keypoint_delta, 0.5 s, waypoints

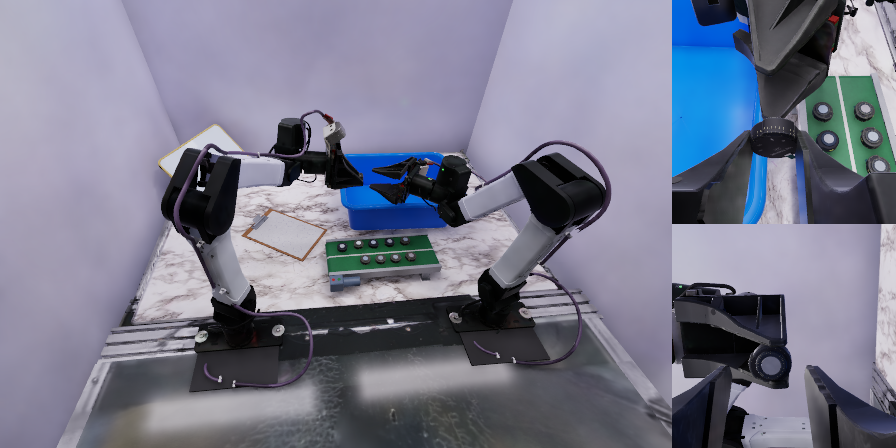R 112 485 698, -87 -5 50, -8 100 -4, 46. L 58 474 688, 99 10 6, 7 -4 -100, 27. Camera 710, 0 68 73, 100 0 0

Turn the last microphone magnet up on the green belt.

R500501500500504501500495501 L500497501500500512502499487
